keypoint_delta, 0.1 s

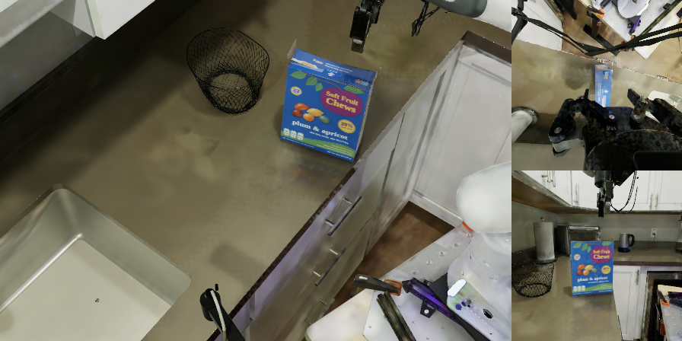R 202 887 944, -3 100 -7, -38 -7 -92, 88. Camera 1202, 0 81 58, 100 0 0

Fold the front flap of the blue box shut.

R499501502500501502497499494
